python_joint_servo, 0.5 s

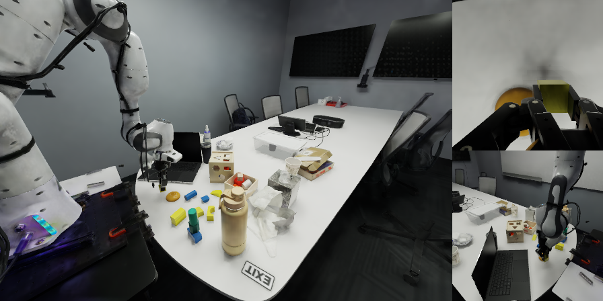R joints 14 39 5 -143 12 172 15, 347 143 60, -18 5 -98, 17 99 2, 30. Camera 189 -573 584, 57 69 -44, 77 -64 -1
arm.servo_j([0.247, 0.686, 0.091, -2.493, 0.208, 3.006, 0.266])
arm.gripper.move(0.030)

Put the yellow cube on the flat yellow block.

arm.servo_j([0.090, 0.520, -0.086, -2.624, -0.052, 2.932, -0.137])
arm.gripper.move(0.000)
